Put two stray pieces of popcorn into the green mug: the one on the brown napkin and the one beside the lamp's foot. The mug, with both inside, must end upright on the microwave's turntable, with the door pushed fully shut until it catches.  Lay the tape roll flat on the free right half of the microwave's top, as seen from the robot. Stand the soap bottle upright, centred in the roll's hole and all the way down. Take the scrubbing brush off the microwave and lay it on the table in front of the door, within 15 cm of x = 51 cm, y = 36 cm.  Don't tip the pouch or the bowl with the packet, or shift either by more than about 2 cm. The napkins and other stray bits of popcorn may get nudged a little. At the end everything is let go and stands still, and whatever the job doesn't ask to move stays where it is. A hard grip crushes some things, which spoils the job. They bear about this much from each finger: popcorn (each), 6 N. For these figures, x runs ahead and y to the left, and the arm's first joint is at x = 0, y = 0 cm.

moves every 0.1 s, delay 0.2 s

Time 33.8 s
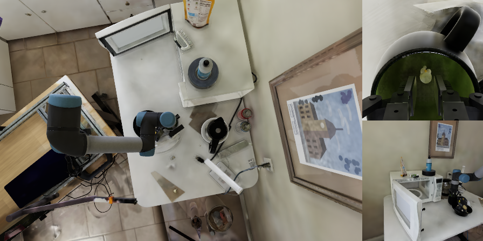C586 R487861271500600500418500442019

hold
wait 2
R500492500
R500483500
R501465500
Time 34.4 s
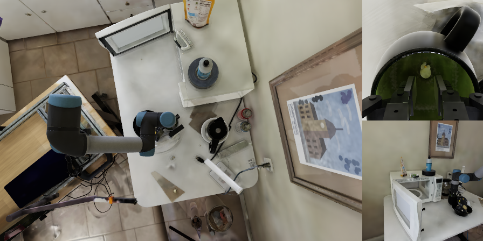C586 R486861272500600500418500442019

R501452499
R504453485497504498516
R505462472494507498516
R508478448490512497515
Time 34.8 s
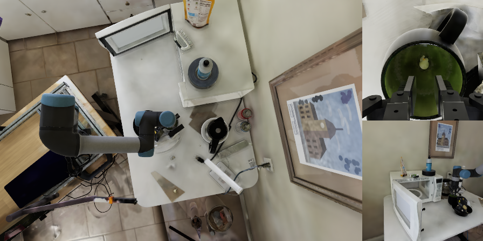C586 R486847271500600500418499443020

R510487435487515496500
R511494424485518495500
R511495424484518496500
R510498424485518497500
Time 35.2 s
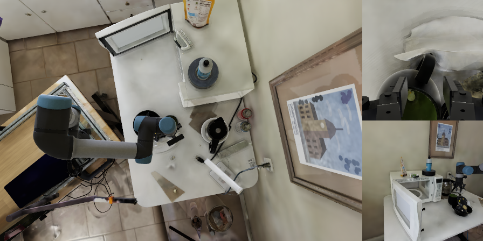C586 R489842249502599485409496459035

R510500424485518497500
R511503424484519496500
R511505424483519496500
R512513426483519496500
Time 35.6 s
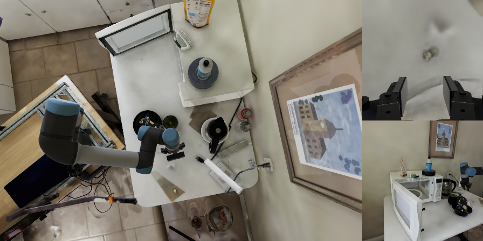C586 R492843222500594466402493482035

R512518427484519496500
R511530434485518496500
R510536440486517496500
R505536453489512497500
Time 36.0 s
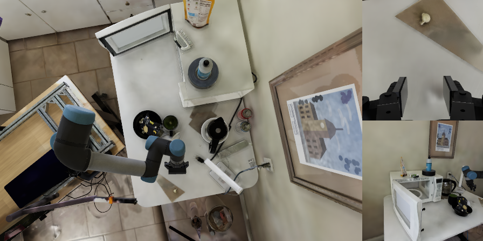C586 R496849196493585448400496506035

R502529460493508498500
R497524466496504499500
R495523466498503500500
R494518471
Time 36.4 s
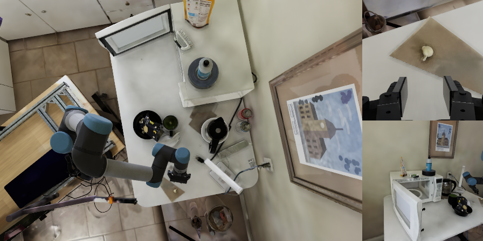C586 R496861181489580440402500519035

R494514476
R497507487
R498504494
hold
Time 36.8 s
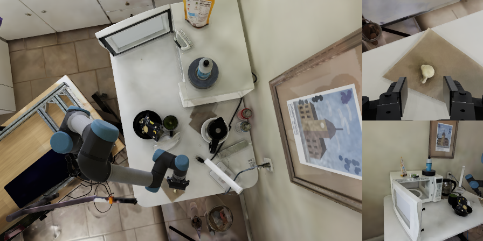C586 R494867172488579440402500520035

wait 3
R498504494
R497507489
R495513482
R494515479
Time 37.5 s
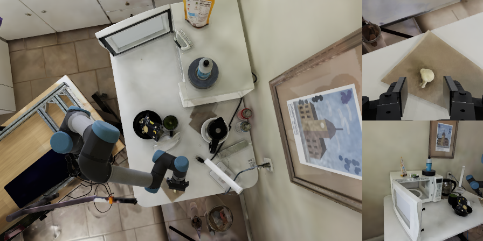C586 R493868170488579440402500520035

R494518483
R496517489
R498517496
R499515498
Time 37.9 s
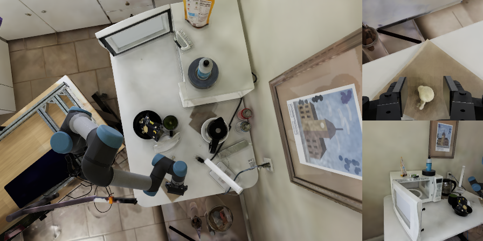C586 R492874164488579440402500520035

R500509500500500499482
R500504500500500499482
R500500500500500500483
hold
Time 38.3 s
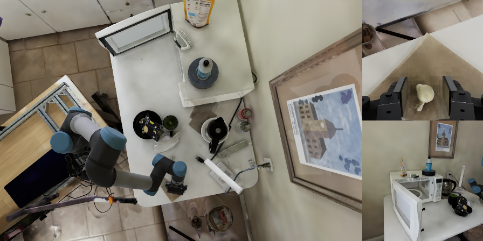C586 R491878164488579440402501520020

hold
hold
hold
hold
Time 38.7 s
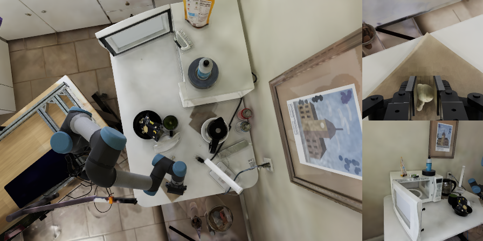C586 R491878164488579440402500520017

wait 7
R500493500
R500486500
R502477507
R504472514
R507468529501500499500
R507467540503500498500
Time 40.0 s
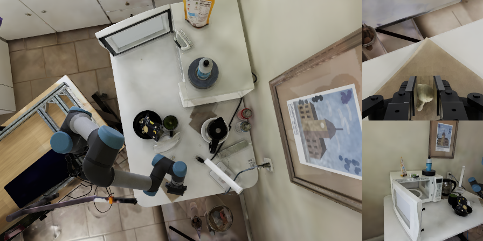C586 R491873165487579440402500520017

R505470556508500497500
R500473566512500497500
R497475573515500497500
R496475573515500497500
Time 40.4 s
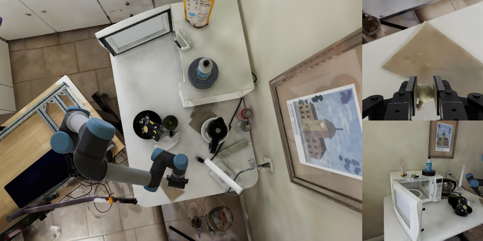C586 R494862184489584447402500520017

R496476573516500497500
R496476574516500497500
R495478575515500496500
R495480575514500496500
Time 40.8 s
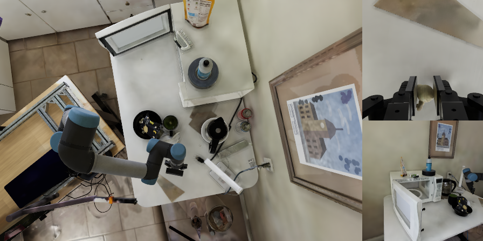C586 R493855206492592462402500520017

R493484575514500497500
R492486575514499498500
R490491576513500497500
R490493576512500497500
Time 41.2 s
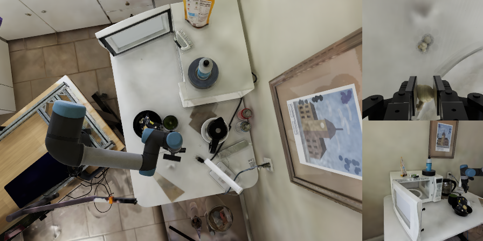C586 R492848233496598479402500520017

R489496573511500497500
R489497569510500498500
R491499551507500499500
R494498536505500499500
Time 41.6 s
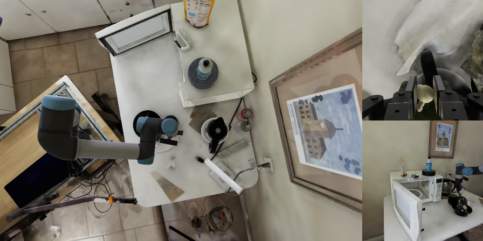C586 R488846263500600495402500520017

R497498516
R498498508
R499499501
hold
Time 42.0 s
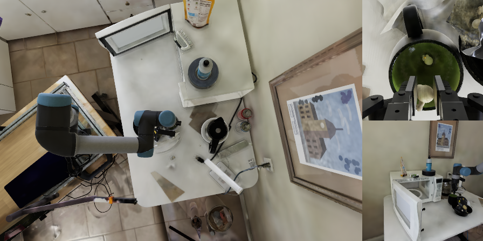C586 R487846272500600500402500520017

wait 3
R500505501
R500511501
R499520501
R499524500
R499527500
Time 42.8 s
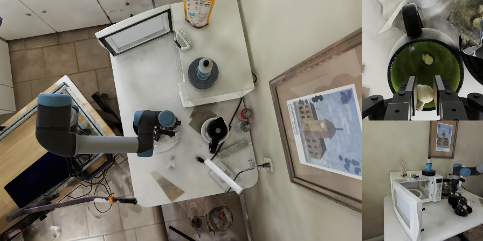C586 R487849272501600500402501520017

R500527500
R499525500
R499522500
R499514500
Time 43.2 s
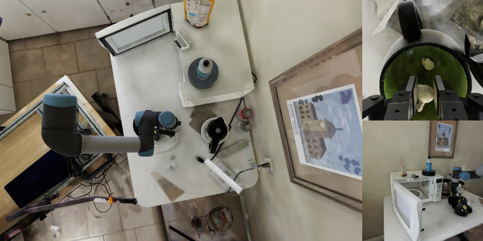C586 R487857272501600500402501520017

R499508500
R499503500
R499503500
R500503500
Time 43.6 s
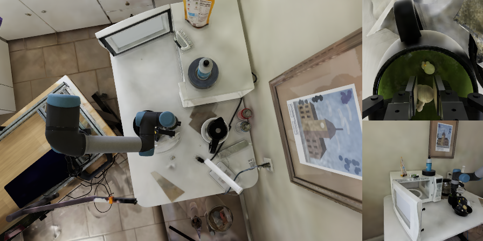C586 R487860272501600500402501520017

R500503500
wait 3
R500500500500500500506
R500500500500500500506
R500500500500500500505
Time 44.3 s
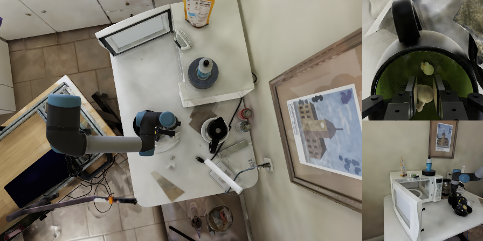C586 R487861272501600500402501520017

hold
hold
hold
hold
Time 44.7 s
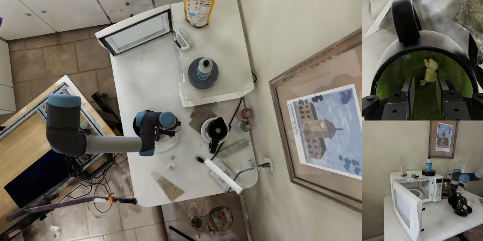C586 R487861272501600500402501520022

hold
R500492500
R500485500
R500470499501500500500
R501461498502499500500
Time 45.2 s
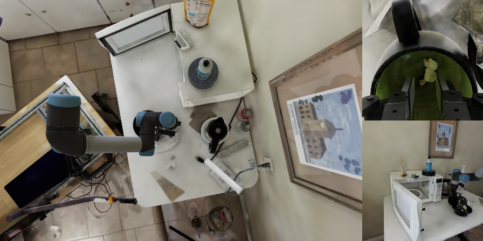C586 R486860272500600500402500520022

R502459487511495499516
R503466476518491498516
R503485467525489497515
R503501468525488498500
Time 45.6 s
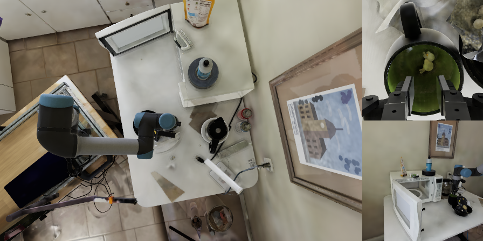C586 R487846268500599511401499514035

R502516471524489498500
R501522474521490499500
R500520481515494499500
R500515486511495499500
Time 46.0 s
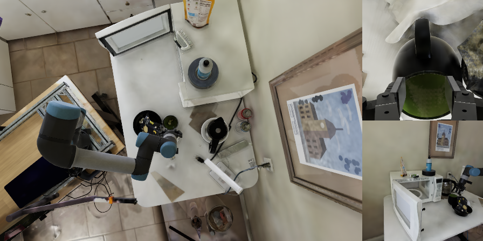C586 R487849258499592540400499500038

R500506493505498499500
R500503496
hold
hold
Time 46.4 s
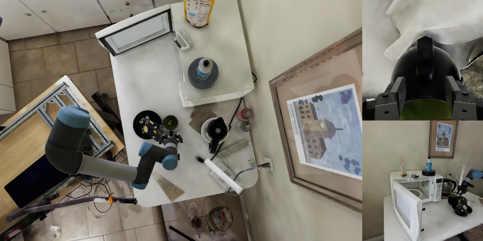C586 R487853255498587549400500496038

hold
R500504500504500501500
R500509500508500501500
R500516501515500501500
R500520501519500501500
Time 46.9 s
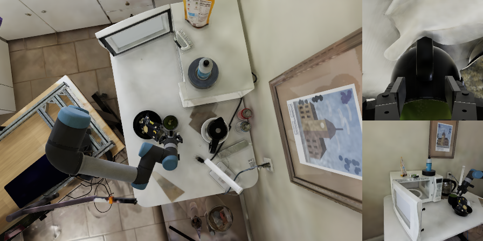C586 R487854255498585552400500496038

R499519502518500501500
R500515501514500501500
R500508500507500500462
R501503499503500500462
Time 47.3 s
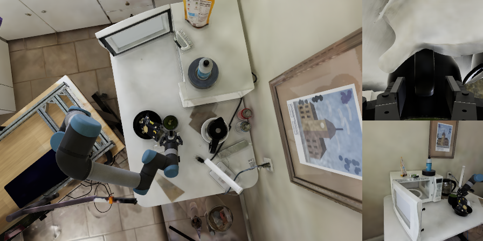C586 R487861256497572569400500496038

R500500499500501500463
R500500499500501500478
R500500499500500500482
R500500500500500500482
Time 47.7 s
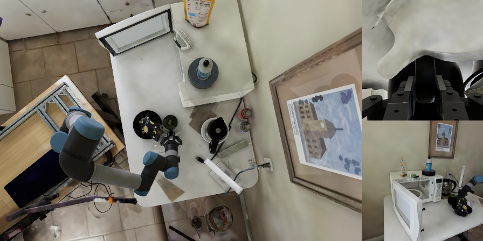C586 R487861256497571571400500496018

R500500500500500500482
hold
hold
hold
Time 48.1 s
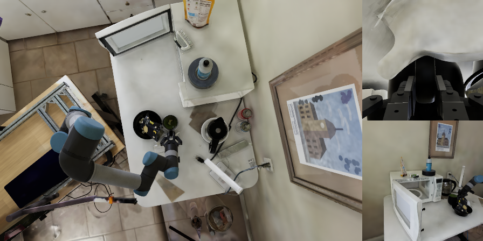C586 R487861256497571571400500496018

R503493505
R506487510
R509475516500503500490
R510469519500506500490
R507461518500516499490
R503459516500523499490
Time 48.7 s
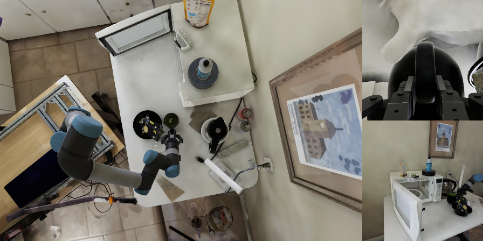C586 R490855260499571571400499499018

R496458512500533499490
R493459509500536500490
R484461510500539500490
R479462513500538500490
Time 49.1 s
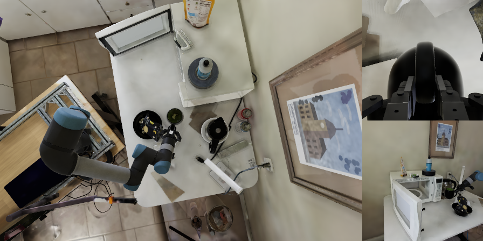C586 R489842265524571566406500535018

R464469523500532499490
R455476531500525499490
R444487541500515499490
R442493546500509500490
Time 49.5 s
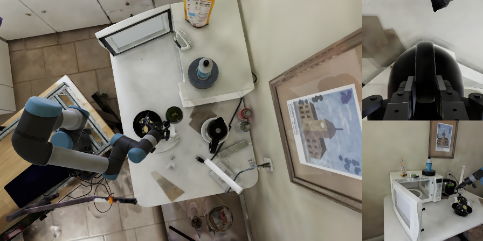C586 R478831272549571551428500570018

R446499554500507500490
R453501560500508499490
R467505568500511499490
R476507571500512499490
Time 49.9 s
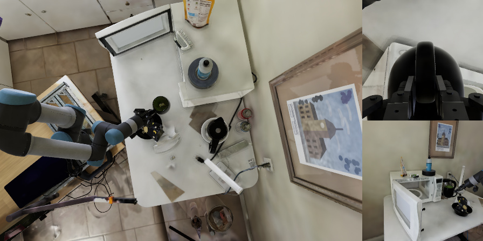C586 R459830290555571544437500578018

R489509575500513500490
R496510576501514500490
R502511577501514500490
R502512576501515499490
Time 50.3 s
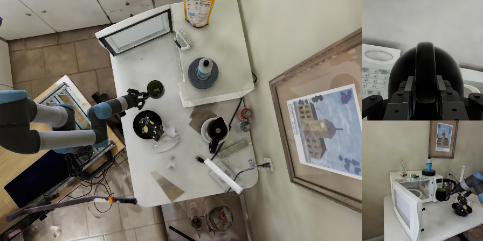C586 R453833317561571535450500587018

R505511576500514499490
R508511576500514499490
R517509568500511500490
R523508560500509500490
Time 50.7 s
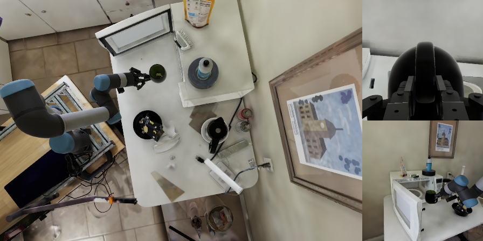C586 R455838340566571524465500594018

R532506548500505500490
R535505543501503499490
R532503530
R525501522
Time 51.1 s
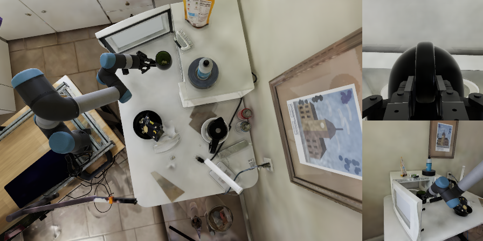C586 R464841361568571517475500597018

R513500510
R506499505
hold
hold
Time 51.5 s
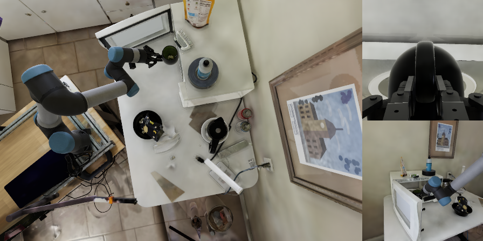C586 R472842367569571517476500597018

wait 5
R508500502
R515500503
R530501505500500499490
R538502506500500498490
R545503507
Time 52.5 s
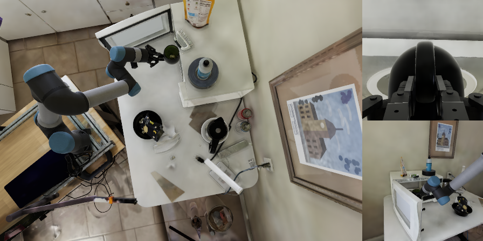C586 R477841369569570518476500597018

R544504507500500498490
R545504507501500498490
R545504508501500497490
R540504507
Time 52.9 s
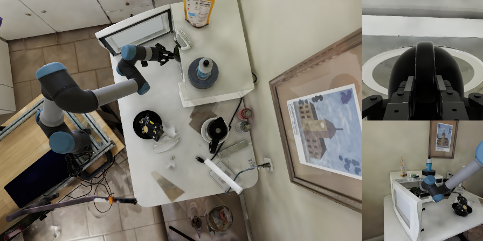C586 R493842371571568518476500597018

R535505506
R531506504
R531507504
R526508503
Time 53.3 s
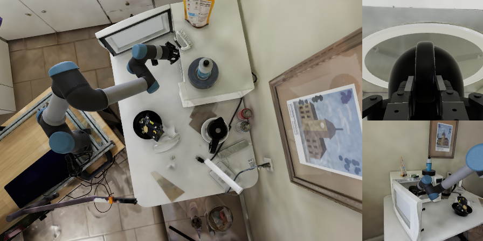C586 R505843373572567518476500597018

R521510503
R513510501
R508510501
R503506499
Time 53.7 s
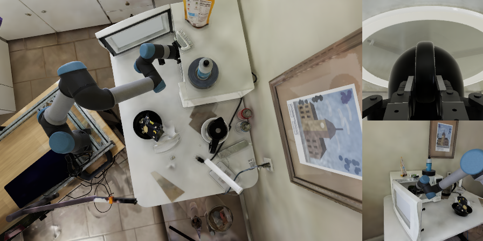C586 R514846375572567518476500597018

R501503500
hold
hold
hold
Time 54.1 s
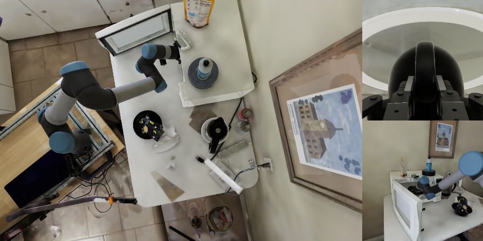C586 R515848375572567518476500597018

R500500499500500500516
R500500499500500500516
R500500499500500500516
R500500500500500500509
hold
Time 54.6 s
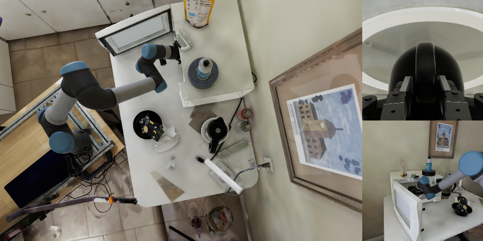C586 R515848375572567518476500597029

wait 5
R492498497
R483496495
R471492492
R465489492
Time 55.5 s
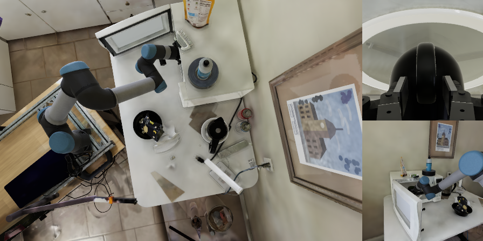C586 R513848374572567518476500597034

R453483489
R445479487
R436471488500502500500
R433466491500504501500
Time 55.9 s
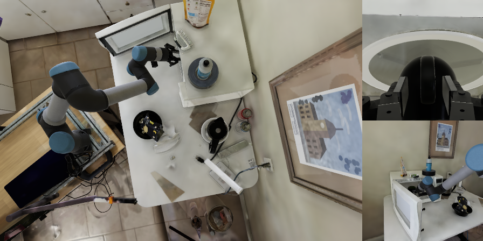C586 R500844370572567518476500597034

R433459497500508502466
R435455501501509502466
R439450508501512503467
R442447511501513503482
